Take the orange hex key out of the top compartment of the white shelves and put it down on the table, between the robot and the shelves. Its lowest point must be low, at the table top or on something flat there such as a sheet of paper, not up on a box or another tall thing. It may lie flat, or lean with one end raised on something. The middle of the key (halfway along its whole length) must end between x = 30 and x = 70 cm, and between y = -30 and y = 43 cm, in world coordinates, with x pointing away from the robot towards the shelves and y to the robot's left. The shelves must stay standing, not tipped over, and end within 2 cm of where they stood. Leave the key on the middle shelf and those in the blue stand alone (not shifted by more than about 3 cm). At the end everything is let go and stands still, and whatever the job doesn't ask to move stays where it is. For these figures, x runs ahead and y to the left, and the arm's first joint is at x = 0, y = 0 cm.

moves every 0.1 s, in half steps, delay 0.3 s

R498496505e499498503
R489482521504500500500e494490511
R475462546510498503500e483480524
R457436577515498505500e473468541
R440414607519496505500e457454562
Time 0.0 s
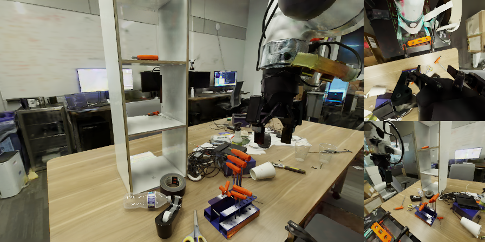C516 R551544344492598479410484459082e622460259

R423394635523492504500e444442582
R406382656526490505500e429436600
R390372676530488506500e417434618
R376366689530488506500e407436630
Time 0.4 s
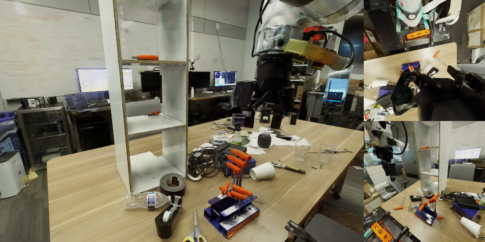C516 R545533356487599489411484458082e619456263

R366364698532486505500e398444640
R398404647522488502500e418460611
R391404650525488503500e415468614
R381398658528488506500e412478616
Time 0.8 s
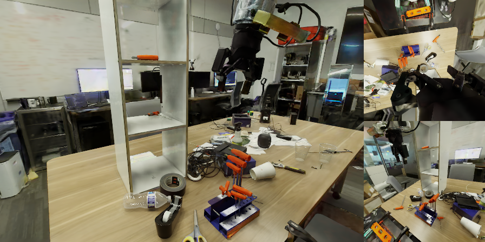C516 R532516377483598503413486453082e612450274

R362380676533486509500e403486627
R351376680536486510500e394494635
R348382677535486508500e391506639
R350394667533486509500e391516634
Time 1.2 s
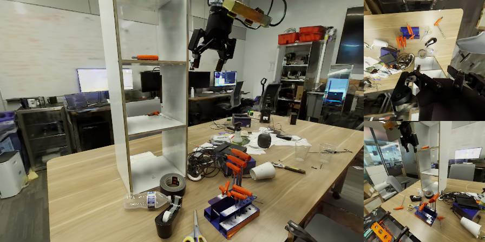C516 R514498401477596518416490447082e599445291

R360406653531488509500e396524626
R373416637529488508500e407530613
R390426620526490507500e419534600
R405436599524490506500e429534583
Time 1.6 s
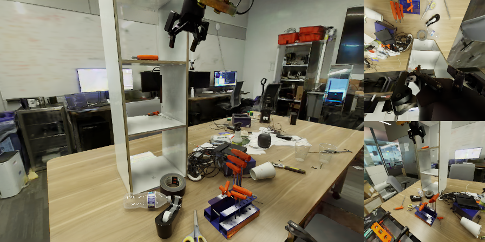C516 R496484421471590531419494442082e588445305

R425448578521492505500e444530567
R447460557516494502500e459524548
R467472536511496502500e474516532
R479478523508496499500
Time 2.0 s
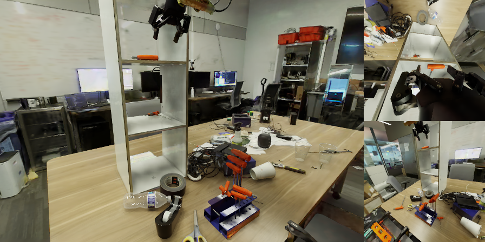C516 R482475436465585540421497439082e578449317

R487482516506496500500
R492484512506496500500
R493488509
R495490508
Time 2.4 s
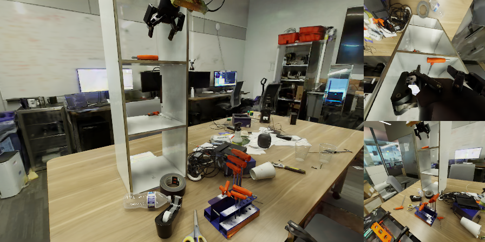C516 R477473440464583543422498438082e574451321

R495492508
R497494508
R498498505
hold
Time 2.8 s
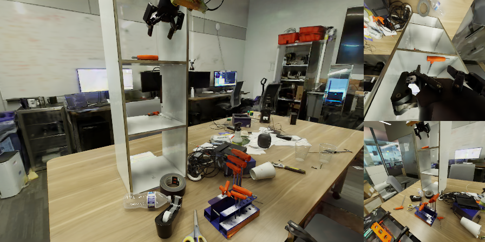C516 R477472441463582544422499437082e574451322

hold
hold
hold
hold
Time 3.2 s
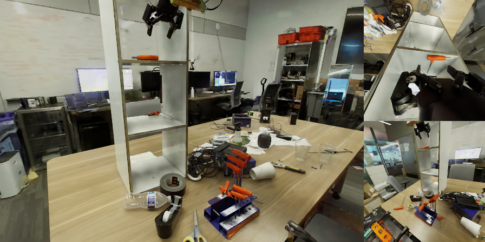C516 R476471442463582544423500436082e573451322

R489504511498502501463
R477508519498504501463
R455516539497508499465
R438524552497510499474
R446522544497510499483
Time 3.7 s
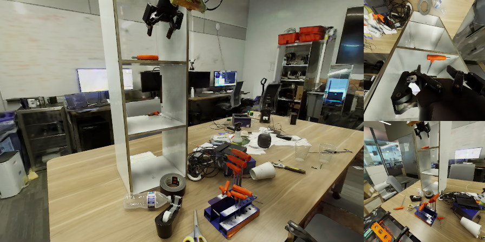C516 R475471442463582545423500436071e572452324

R444532543496512500491
R448532537496512500500
R458524525496510500500
R468530517496508500500
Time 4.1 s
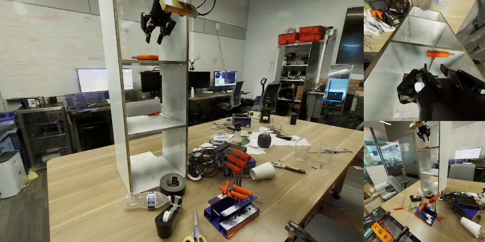C516 R468475450464581546421501438045e566457330

R478534509496508500500
R485530501497506499500
R490528497497506499500
R492524495
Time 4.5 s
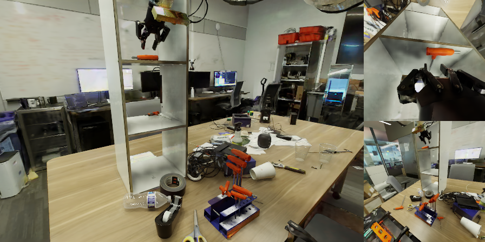C516 R463480454465581546420500440045e562462336

R495522493
R497522493
R498522490
R500524489
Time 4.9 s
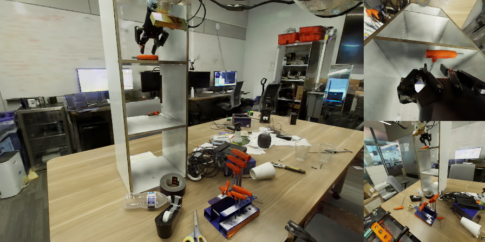C516 R462484455466582546420500440045e560463337

R502524489
R501522487
R503516486
R505510485
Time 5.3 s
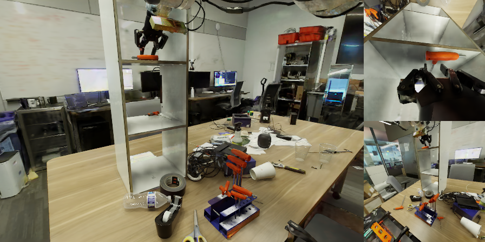C516 R462487455466582546420500440045e560463337

R505506485
R505504485
R505502485
R505502485
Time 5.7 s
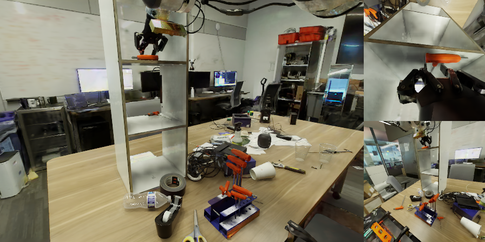C516 R461488456466582546420500440045e560463337

R505502485
R506500489
R508500493
R505500496
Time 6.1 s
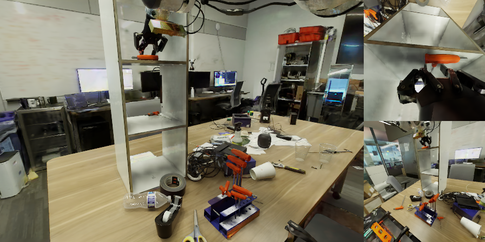C516 R461489455466582546419500441045e561463336

hold
hold
hold
hold
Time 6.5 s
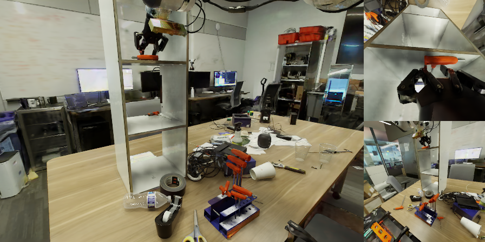C516 R462488454467582546418500442045e561461335

hold
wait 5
R499500503500500500460
R499498503500500500460
R499498503500500500460
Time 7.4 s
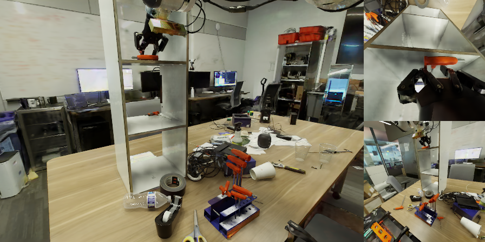C516 R462489453467582546418500442045e561461334

R499498503500500500467
R499498503500500500475
R499498503500500500481
R499498503500500500481
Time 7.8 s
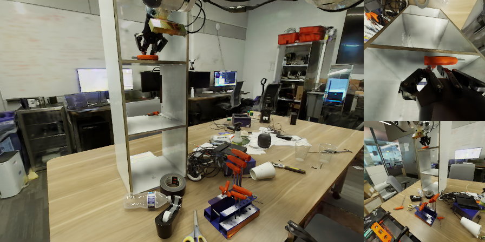C516 R462489453467582546418500442021e561461334

R499498503500500500481
R502486499
R504474494
R508456488
R514444480
R515446477
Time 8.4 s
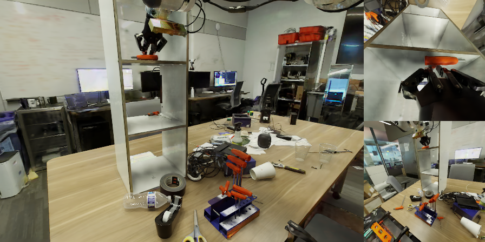C516 R462488454467582547418500442018e561461334

R515452477
R512470480
R509484484
R508492486
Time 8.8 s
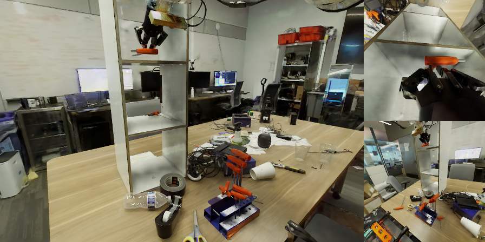C516 R463482453466581547418500442018e561461334

R508496486
R508496486
R506494487
R505494490
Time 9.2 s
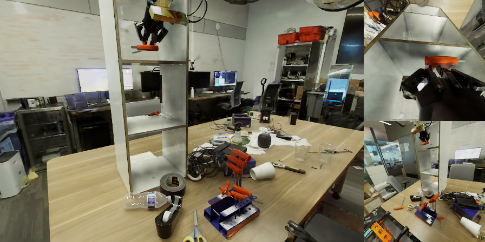C516 R463479452466581547418500442018e561461334

R503496492
R503500497
hold
R500504500
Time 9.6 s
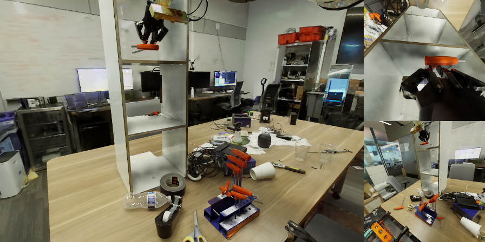C516 R464478451467582547418500442018e562461334

R500504500
R500504500
R500504500
hold
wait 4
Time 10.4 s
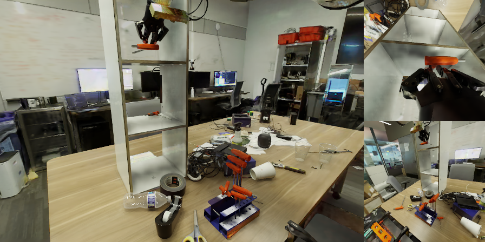C516 R464479451467582546418500442018e562460333

hold
R502496495e506494493
R505488481e514484482
R514478458501498502490e527470464
R523466431e544454442
R535458403501496502490e563440418
R547456377e582432395
R562462354501496502490e602430375
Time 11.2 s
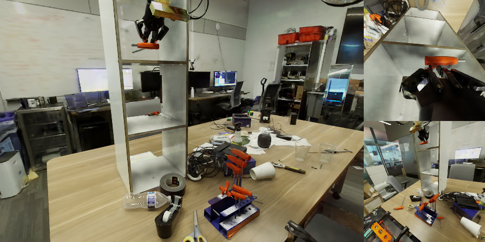C516 R465477447467582546419500442018e565458330

R576474336e619436360
R590490324499498503490e636446347
R604508318e648462340
R612526317501498504490e656480339
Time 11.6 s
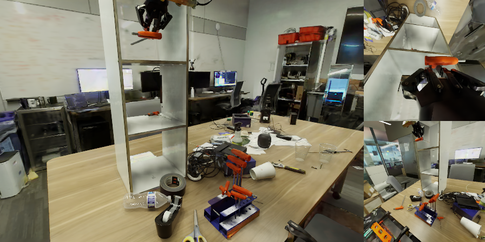C516 R471469429465583544421500439018e575450316

R615544320e660500342
R616560329503500503490e658518349
R613570343503500503490e650534361
R603576362504500505490e639546376
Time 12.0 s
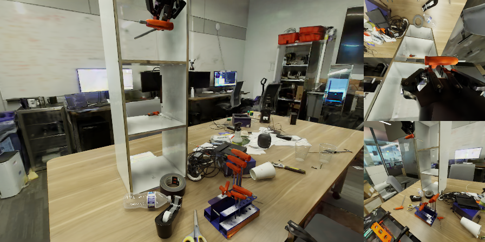C516 R482469406465583543422499437018e591445299

R590574384505500507490e622554395
R575568407505500507490e604554415
R557554431505502507490e582548436
R536534454505502507490e557534459
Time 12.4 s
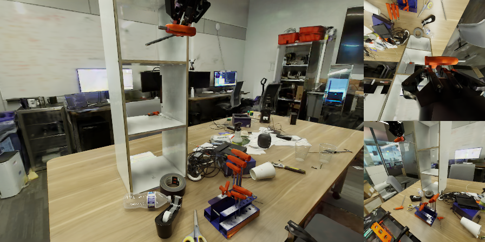C516 R498478383465584542424501435018e611448280

R515514477503502507490e533520479
R499498492503502507490
R490490502502502506490
R487488505502502506490
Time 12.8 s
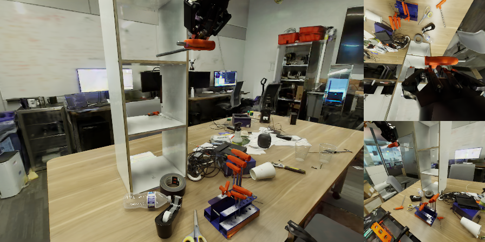C516 R508488372465583543424501435018e623455270

R485486506500502506490
R485486506500502506490
R487488505
R489492504
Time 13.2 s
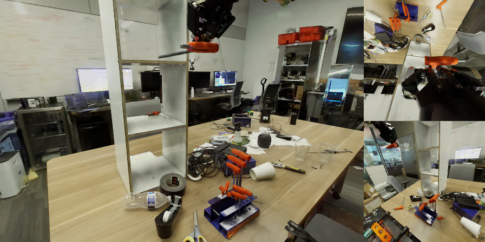C516 R509488371464583543424501435018e625456268

R493494505
R495496504
R496496506
R498496505
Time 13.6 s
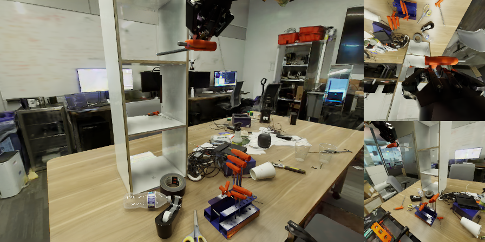C516 R508487371463582544424500435018e625456268

R499498503
hold
hold
hold
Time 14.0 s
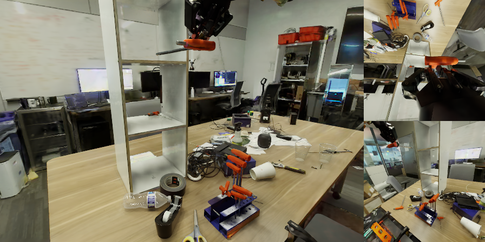C516 R507487372462582543424499436018e624455269

hold
R498502501e496498501
R485506506e488492509
R465516514500496500490e477482524
R436526523498492501490e458470542
R410540533496490501490e440460562
R385556540494488502490e420452580
R364572546493486503490e399450595
